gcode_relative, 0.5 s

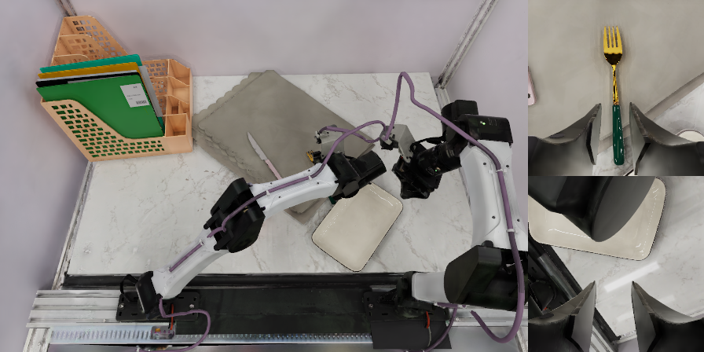R 230 -289 201, 17 43 -89, 88 -48 -6, 37. L 349 -126 73, 77 17 -61, 26 -96 6, 28. Camera -161 20 950, 49 2 -87, 0 -100 -2

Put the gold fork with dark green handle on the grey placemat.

T1 G91 G1 X0.0 Y0.0 Z0.0 A0.0 B0.0 C0.0 S37.3
T2 G91 G1 X-0.7 Y-2.0 Z-11.9 A-1.3 B1.1 C0.9 S34.4
